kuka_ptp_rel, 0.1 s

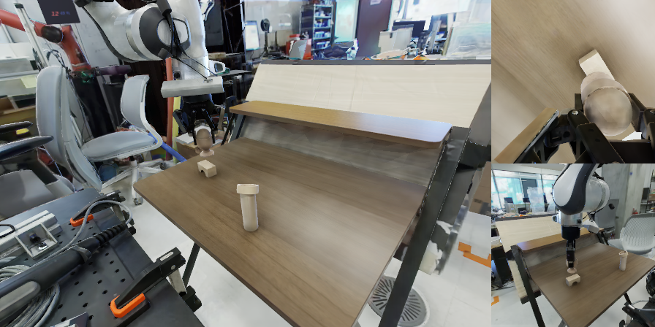R joints 18 34 -3 -110 5 146 -41, 606 168 103, 1 2 -100, -79 62 0, 47. Camera 287 -396 336, 56 69 -45, 74 -66 -9

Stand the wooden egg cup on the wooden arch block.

PTP_REL {A1 0.03, A2 0.06, A3 -0.01, A4 0.10, A5 0.02, A6 -0.07, A7 0.03}
GRIP(7.6)
